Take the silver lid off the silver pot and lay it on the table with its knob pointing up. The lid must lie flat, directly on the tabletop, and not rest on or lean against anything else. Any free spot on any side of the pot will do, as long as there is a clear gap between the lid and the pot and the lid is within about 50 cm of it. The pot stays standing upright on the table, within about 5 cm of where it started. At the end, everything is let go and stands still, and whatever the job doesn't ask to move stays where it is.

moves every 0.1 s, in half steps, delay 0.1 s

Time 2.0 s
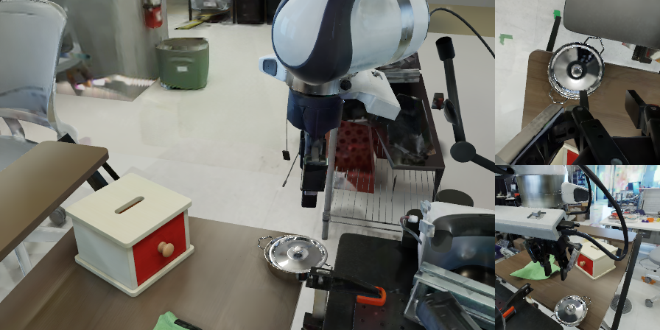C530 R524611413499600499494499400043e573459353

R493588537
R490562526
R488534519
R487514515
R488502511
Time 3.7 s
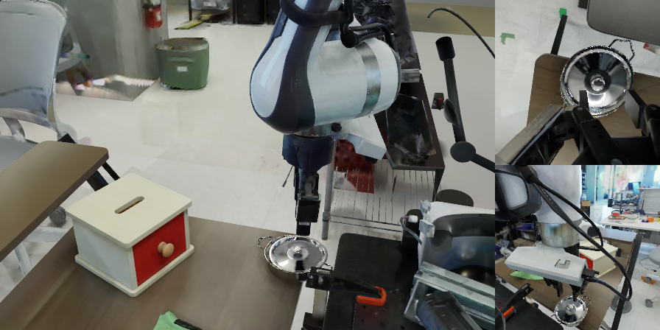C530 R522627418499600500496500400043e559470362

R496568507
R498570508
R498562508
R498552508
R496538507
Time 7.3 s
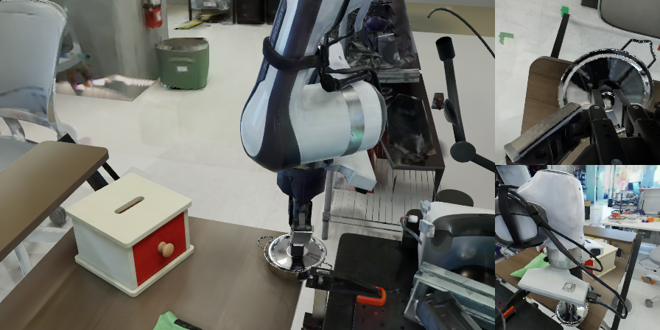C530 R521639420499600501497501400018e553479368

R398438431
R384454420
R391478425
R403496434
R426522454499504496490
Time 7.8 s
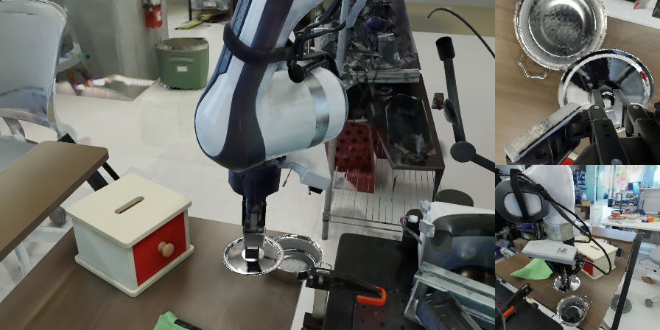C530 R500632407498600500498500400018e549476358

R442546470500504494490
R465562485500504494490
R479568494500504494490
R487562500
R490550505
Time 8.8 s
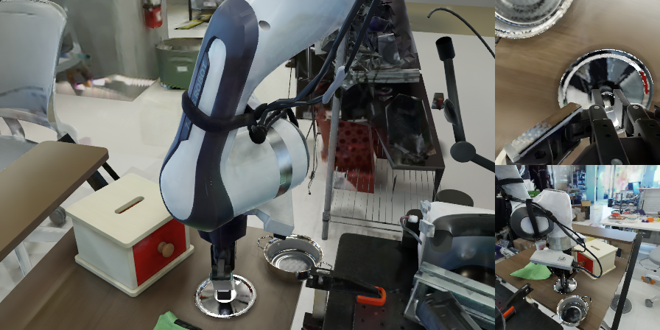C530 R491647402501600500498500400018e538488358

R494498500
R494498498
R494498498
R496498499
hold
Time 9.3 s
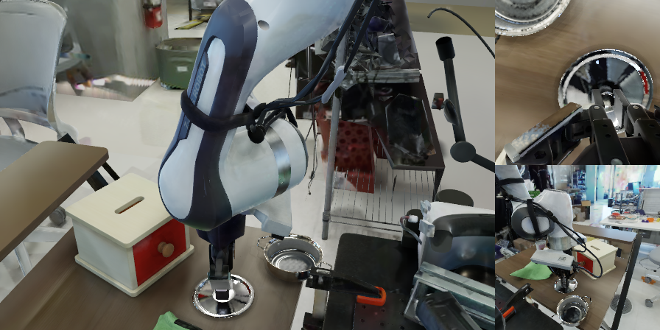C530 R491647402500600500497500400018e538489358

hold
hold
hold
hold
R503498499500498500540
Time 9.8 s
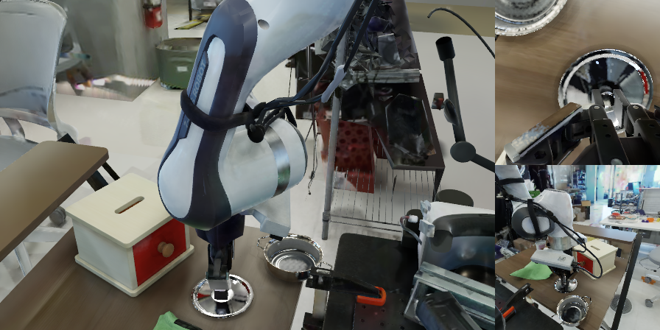C530 R490647402500600500495500400018e538489359

R503496499500498500540
R503494499500500500540
R502490501500500500540
R503480499500500500540
R503470499500500500540
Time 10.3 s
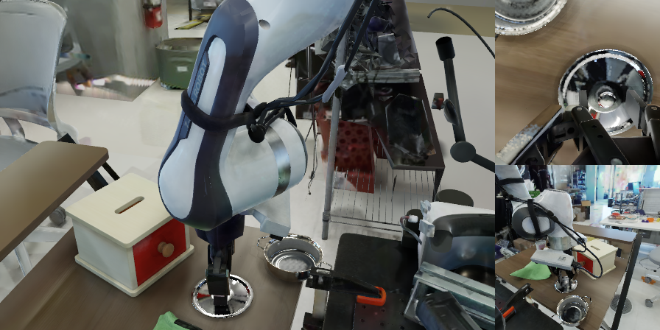C530 R490647402500600500496500400049e539488359

R503442499500500500535
R504414499500500500526
R509388497499500497518
R516370490499500497509
R518382483
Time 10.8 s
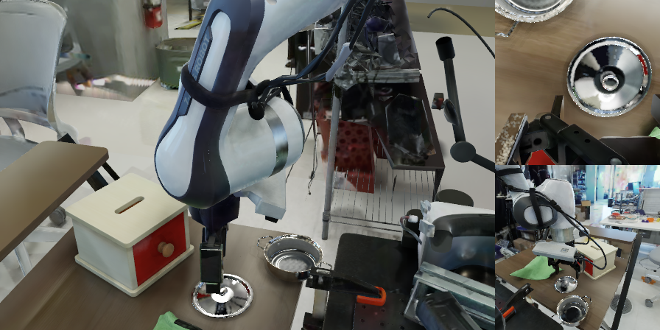C530 R488638404499600500496500400088e541484357

R522404477
R524438476
R525466479
R524484482
R521490486
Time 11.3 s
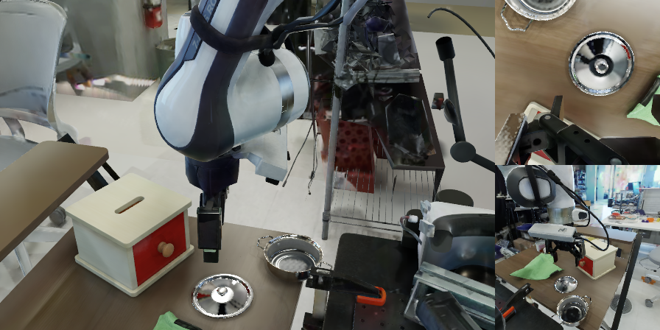C530 R488626403499600500496500400088e548475353

R514490488
R507488492
R501488496
R498492499
hold
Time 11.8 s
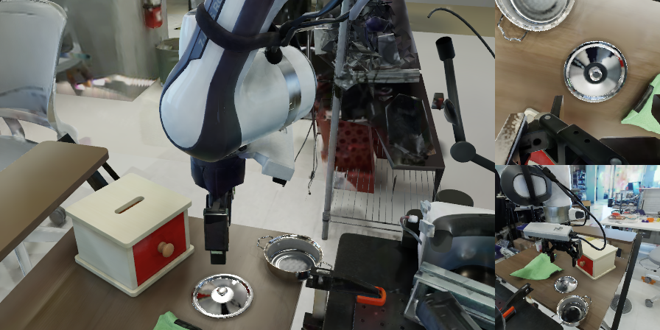C530 R491624402500600500496500400088e549473351

hold
R499504502
R499504502
R499504502
R497504501
R497504501
R497504501
R497504501
R497504501
R497504501
R497504501
R497504501
R497504501
R497504501
R497502503
R497502503
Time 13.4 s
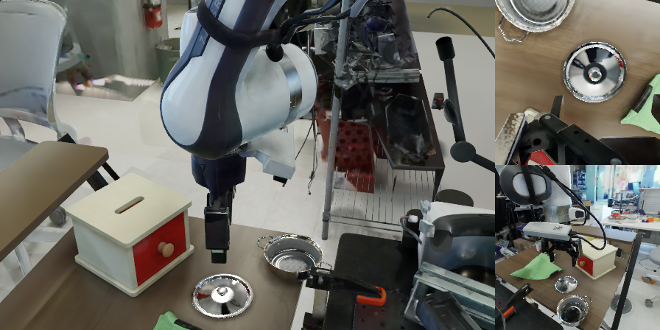C530 R491624401501600500496500400088e549473351

R495500503
R495500503
R495500503
hold
hold
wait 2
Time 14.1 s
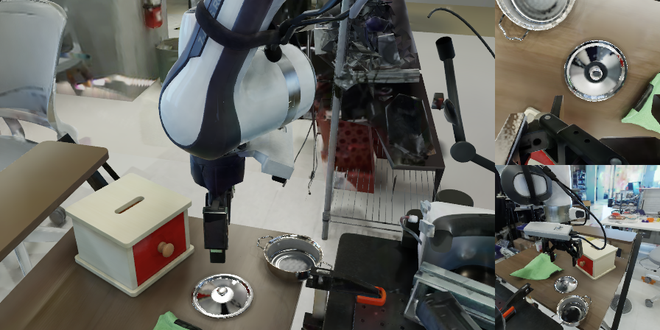C530 R491624402500600500496500400088e549473351

hold
hold
hold
hold
hold
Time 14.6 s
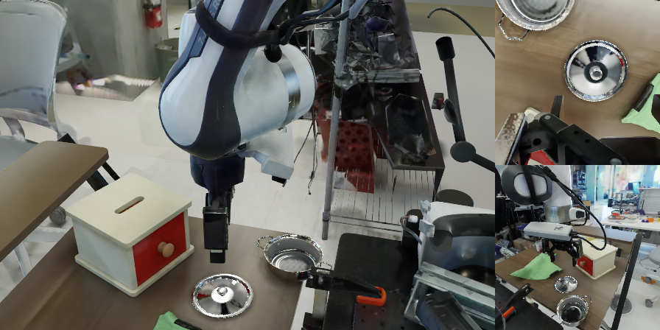C530 R491624402500600500496500400088e549473352

done
